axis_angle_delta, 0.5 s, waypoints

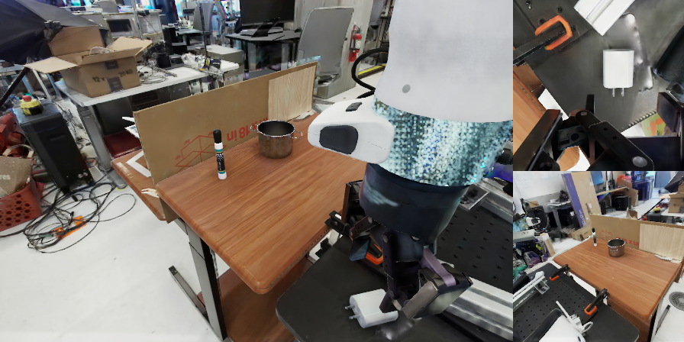R 241 237 67, -3 -1 -100, -87 49 2, 64. Camera 199 449 347, 63 -52 -58, -65 -76 -2

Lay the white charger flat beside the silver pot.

position: -0.4 -0.2 0.2; rotation: 0.16 -0.90 -0.41 1.5; gripper: 6.4
